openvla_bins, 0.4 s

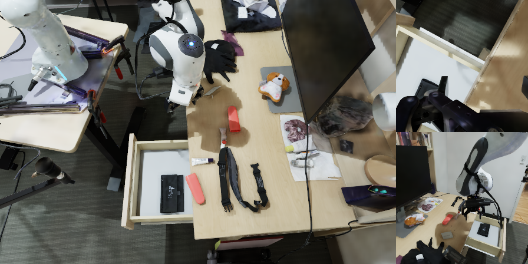R -57 -92 974, -12 39 91, 86 -42 29, 88. Camera 919, 0 -45 -89

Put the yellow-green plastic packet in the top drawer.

150 10 186 129 91 51 255
